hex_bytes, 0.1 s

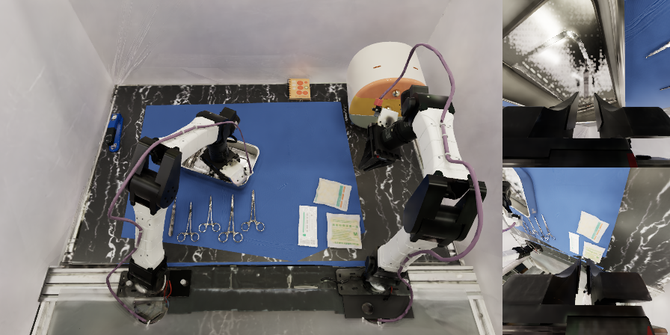R 301 773 458, -42 89 15, 91 42 1, 13. L -141 917 554, -1 100 2, -69 0 -72, 29. Camera 944, -2 86 50, 100 2 0

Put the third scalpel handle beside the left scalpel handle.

800800800800800800DFB804802801800800800AB6
